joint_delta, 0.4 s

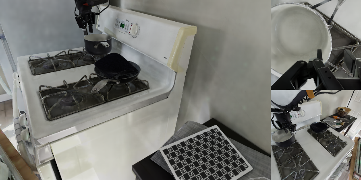R joints 26 34 4 -76 -4 115 -76, 650 357 206, 7 2 -100, -96 -28 -7, 42. Camera 67 -468 447, 66 53 -53, 65 -76 3

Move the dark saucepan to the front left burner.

R497507500456500551495501
